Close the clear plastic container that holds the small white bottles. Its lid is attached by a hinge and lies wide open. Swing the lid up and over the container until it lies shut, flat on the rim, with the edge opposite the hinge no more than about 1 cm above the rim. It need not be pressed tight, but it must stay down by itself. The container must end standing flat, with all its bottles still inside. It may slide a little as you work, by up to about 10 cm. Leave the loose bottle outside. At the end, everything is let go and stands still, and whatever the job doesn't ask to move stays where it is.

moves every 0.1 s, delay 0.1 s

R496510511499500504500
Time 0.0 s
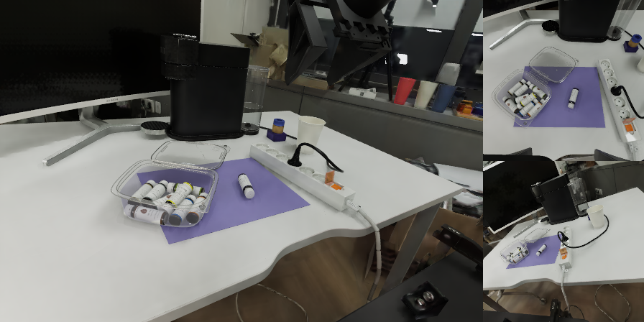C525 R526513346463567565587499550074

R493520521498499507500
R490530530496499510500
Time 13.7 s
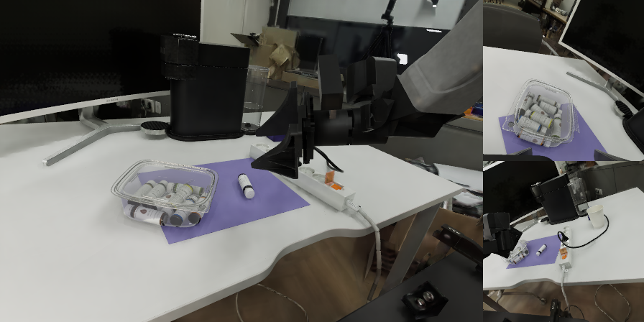C525 R511546362404521518507457590074

hold
hold
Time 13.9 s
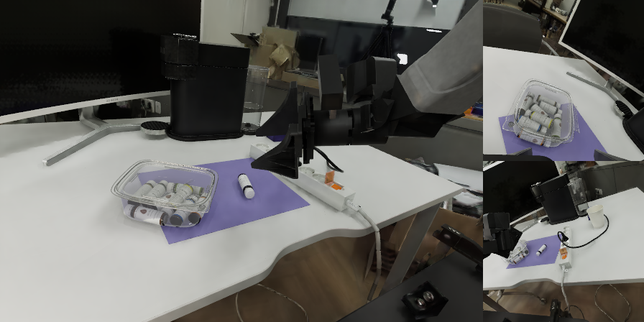C525 R511546362404521518507457590074

hold
hold
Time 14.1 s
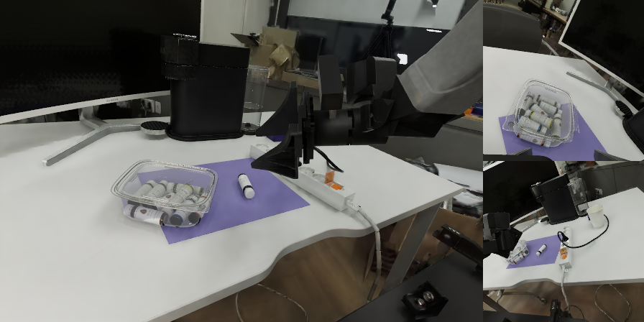C525 R511546362404521518507457590074

hold
hold
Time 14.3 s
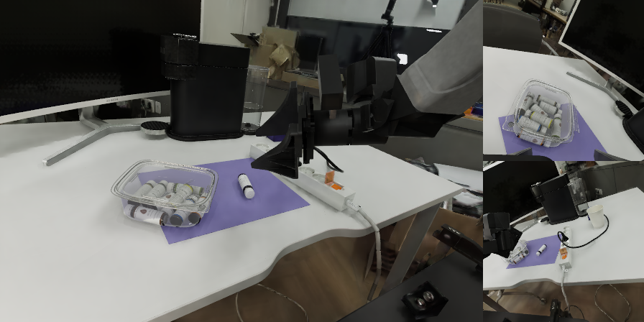C525 R511546362404521518507457590074

done
